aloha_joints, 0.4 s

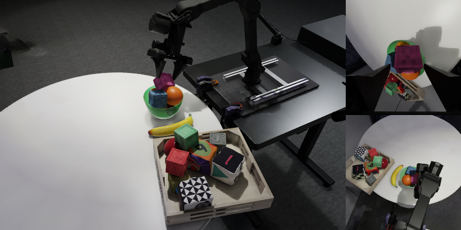R joints -10 104 90 -53 -21 72, 430 -15 135, 43 29 -85, -87 -13 -48, 76. Camera 822 775 741, -35 -65 -67, -88 47 0
[-0.183, 1.809, 1.572, -0.923, -0.374, 1.260, 0.88]

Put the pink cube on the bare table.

[-0.174, 1.823, 1.551, -0.884, -0.370, 1.269, 0.81]
